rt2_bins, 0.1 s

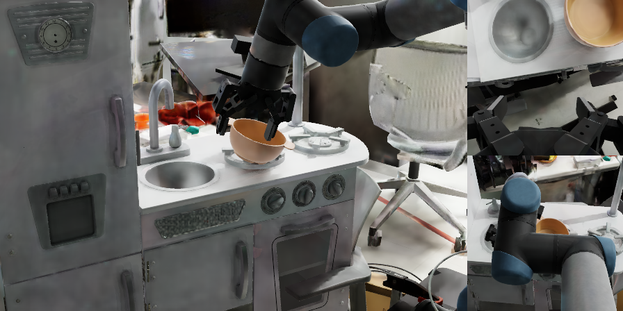R 633 -23 396, 29 9 -95, -48 -85 -22, 85. Camera -196 916 835, 63 -69 -36, -74 -67 0

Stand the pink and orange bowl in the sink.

0 129 120 127 135 130 107 0
